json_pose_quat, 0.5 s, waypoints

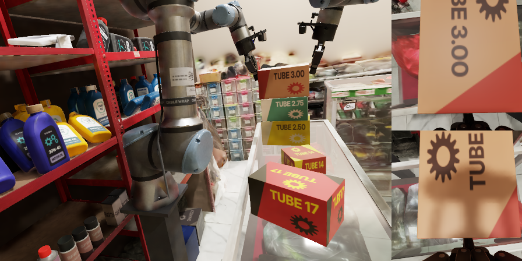R 492 -122 300, 4 27 -96, 99 -12 0, 0. L 517 97 298, -3 -27 -96, -99 10 0, 0. Camera -561 1 405, 89 35 -28, 32 -94 -15
{"right": {"position": [0.492, -0.122, 0.300], "rotation": [0.091, -0.740, -0.658, -0.106], "gripper": 0.000}, "left": {"position": [0.517, 0.097, 0.298], "rotation": [0.103, 0.663, -0.736, 0.091], "gripper": 0.000}}

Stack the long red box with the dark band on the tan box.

{"right": {"position": [0.490, -0.141, 0.299], "rotation": [0.092, -0.741, -0.657, -0.106]}, "left": {"position": [0.519, 0.116, 0.298], "rotation": [0.102, 0.663, -0.735, 0.092]}}
